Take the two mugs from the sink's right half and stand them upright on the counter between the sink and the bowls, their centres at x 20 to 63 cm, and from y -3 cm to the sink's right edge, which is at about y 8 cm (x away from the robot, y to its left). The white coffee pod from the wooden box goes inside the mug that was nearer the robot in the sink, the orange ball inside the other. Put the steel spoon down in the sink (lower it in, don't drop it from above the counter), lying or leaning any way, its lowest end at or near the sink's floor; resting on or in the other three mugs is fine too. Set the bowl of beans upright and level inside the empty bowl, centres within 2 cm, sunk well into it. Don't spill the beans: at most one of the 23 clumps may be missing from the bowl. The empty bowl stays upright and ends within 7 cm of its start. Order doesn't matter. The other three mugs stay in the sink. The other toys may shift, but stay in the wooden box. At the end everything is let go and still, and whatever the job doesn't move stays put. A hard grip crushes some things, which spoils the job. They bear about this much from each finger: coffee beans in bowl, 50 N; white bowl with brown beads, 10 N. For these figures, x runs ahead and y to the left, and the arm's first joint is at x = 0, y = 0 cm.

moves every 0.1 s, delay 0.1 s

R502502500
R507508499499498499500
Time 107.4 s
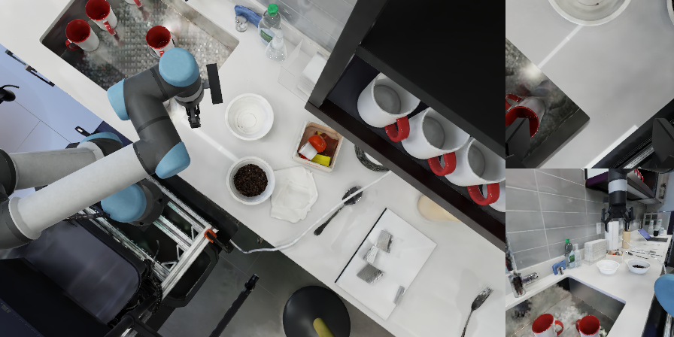C584 R459786322497600498517498401085

R514517498497496497500
R522528496495493495500
R527536495494491494500
R531543493493489493500
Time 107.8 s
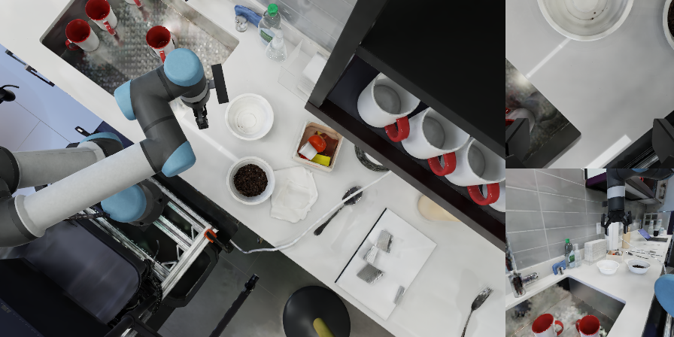C584 R466794321504600493523493403085

R531548490491488493500
R531552487489487492500
R529554484488486492500
R525554481488486491500
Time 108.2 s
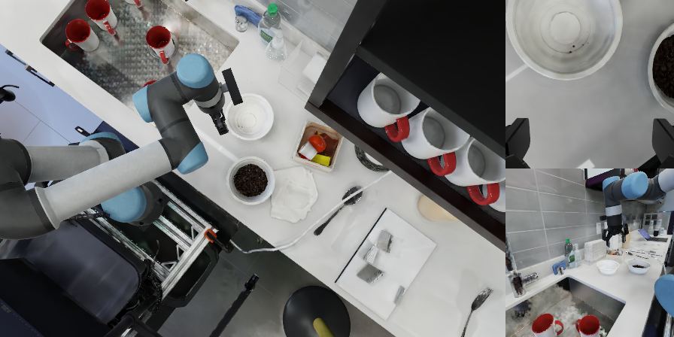C584 R478811317516597483536478409085

R520553478487486492500
R515550475486487492500
R510545473485487493500
R505540471485488493500
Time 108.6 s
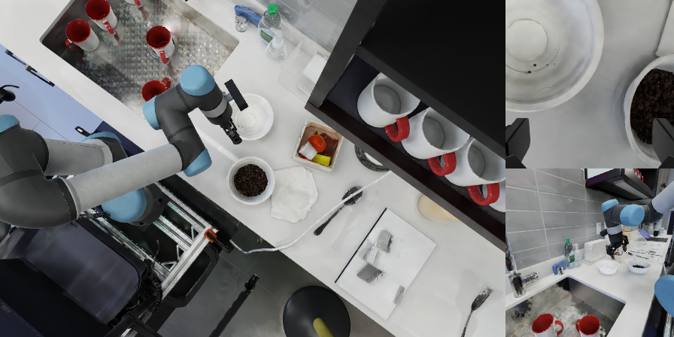C584 R485829309530591471546460421085

R499534470485488494500
R495529470486490494500
R492522471486491495500
R490517473488493496500
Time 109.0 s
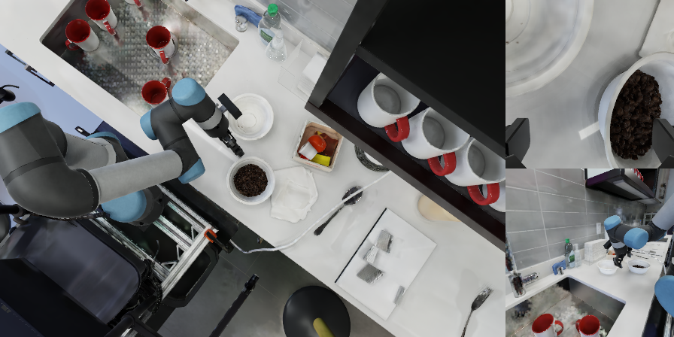C584 R485839299542582461551443436085

R489512475489493497500
R489509479491495498500
R491506484492496499500
R494504490495498500500
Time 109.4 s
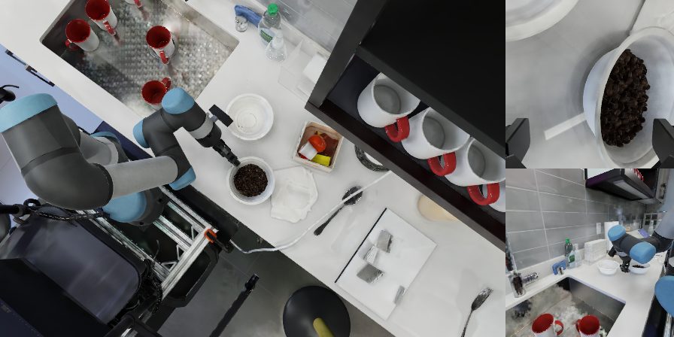C584 R482842291548575455553434447085

R496503495
R497502498
R498502498
R498501498
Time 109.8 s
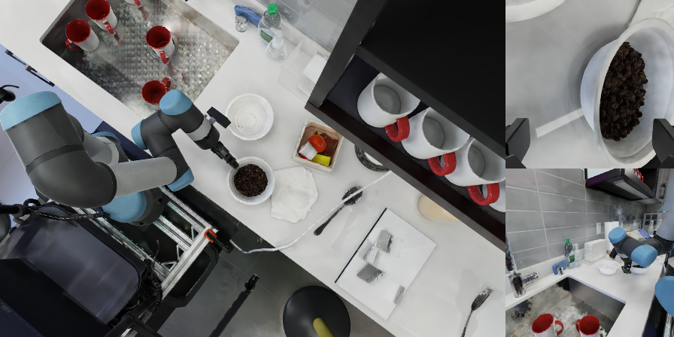C584 R481842290548574454554433448085

R498501498
R498501499
hold
hold
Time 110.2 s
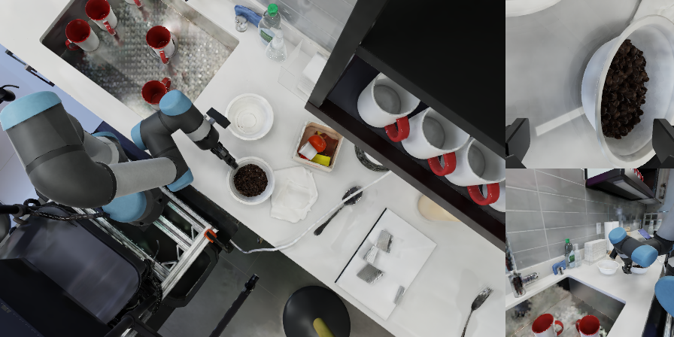C584 R481843290548574454554433449085

hold
R505500499500500500460
R509499499500500500460
R512499499500500500460
R509502498500500500467
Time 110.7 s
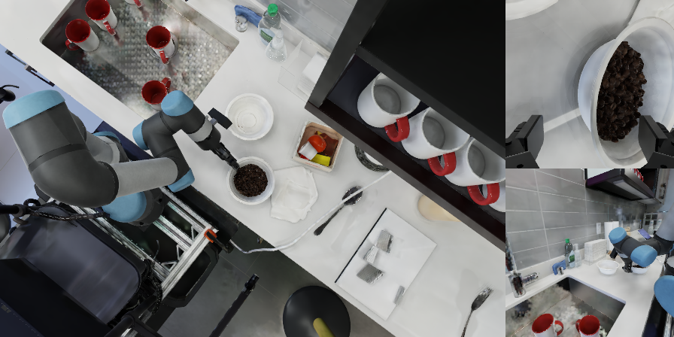C584 R483842289548574453554433449051

R507505497500500500483
R505507496500500500493
R505506497
R504506497
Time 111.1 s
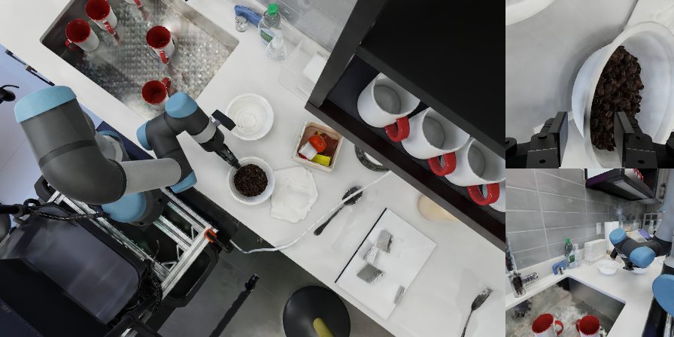C584 R485844288548574453554433449034

R503506498
R503506498
R503505498
R503504498
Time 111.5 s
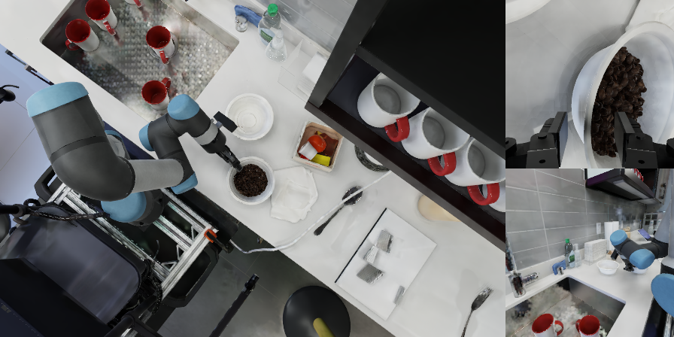C584 R486846287548574453554433449034

R502504498
R502504498
R501504498
R501503499
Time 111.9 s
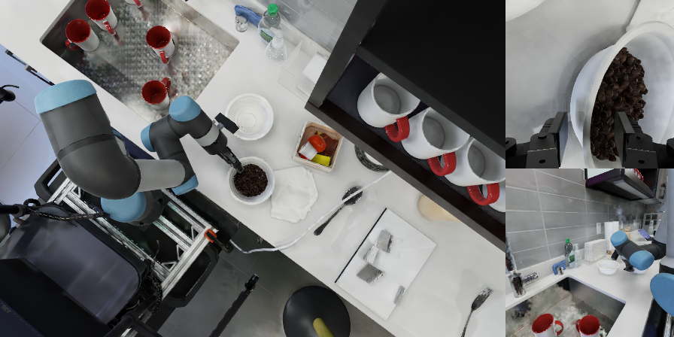C584 R487847287548574453554433449034

R501503499
R502503499
R502503499
R502503499
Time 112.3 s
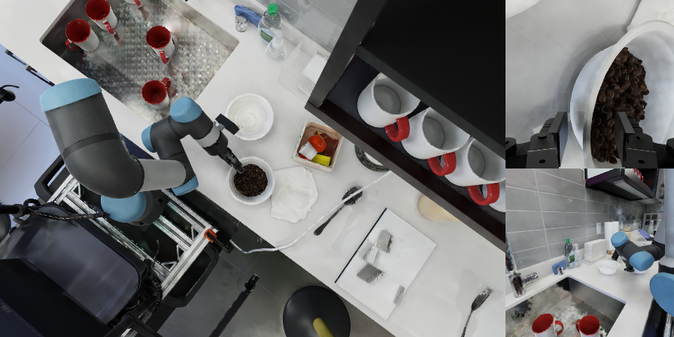C584 R487848286548574453554433449034

R501502499
R501503499
R501503499
R502503499
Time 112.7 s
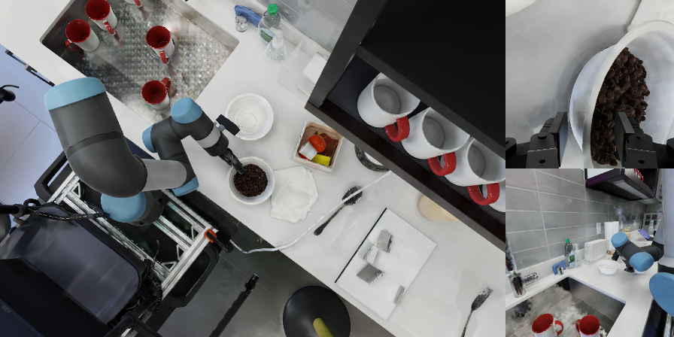C584 R488848286548574453554433449034

R502503498
R501502499
hold
hold
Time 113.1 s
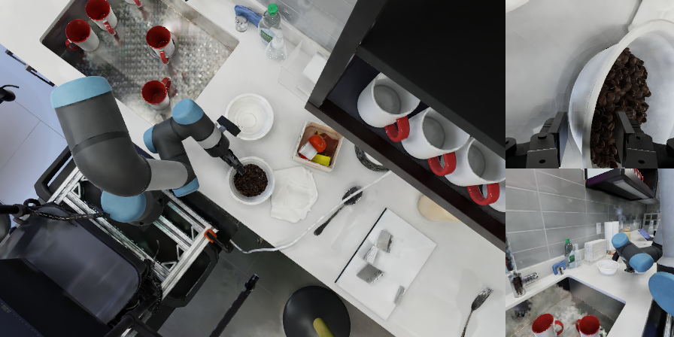C584 R488849285548574453554433449034

hold
hold
R500500500501500500480
R500500500501500500480
R500500500500500500482
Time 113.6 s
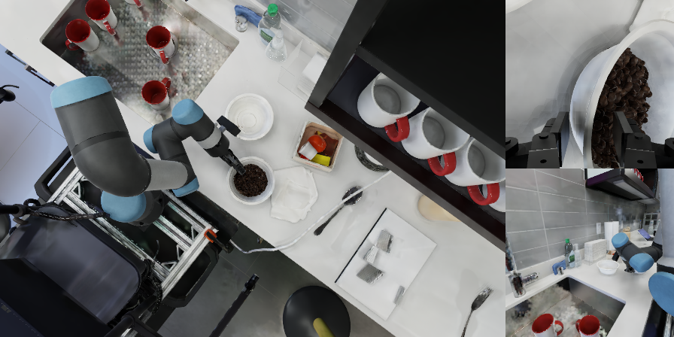C584 R488849285548575454554433448016

hold
hold
hold
hold
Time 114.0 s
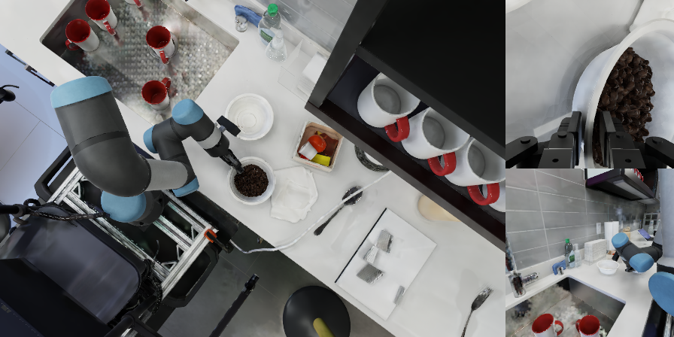C584 R488849285548574453554433449014

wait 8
R501494500
R501488500
R501483500
R500483500
R500482500
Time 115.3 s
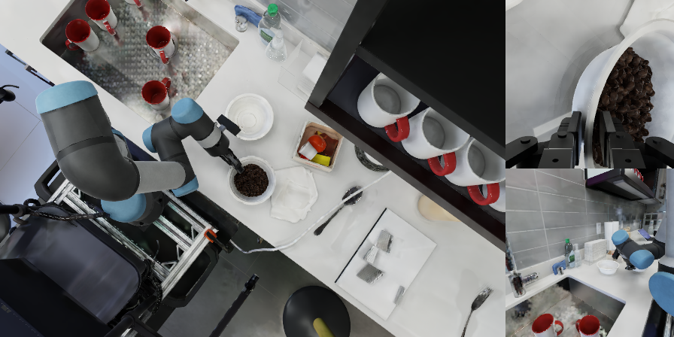C584 R488844285548574453554433449014

R500482500
R501488500
R501489500
R501488501
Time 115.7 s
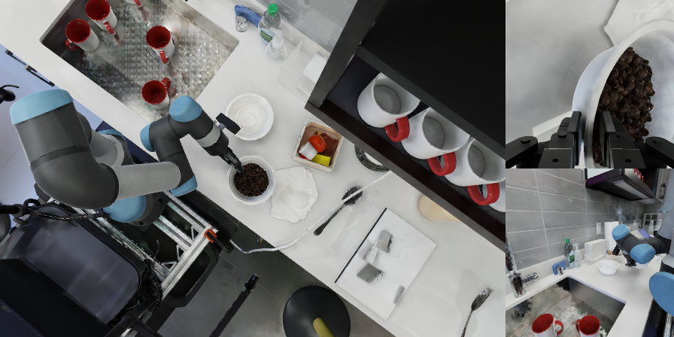C584 R488840285548574453554433449014

R501482501
R501482500
R500482500
R500483500
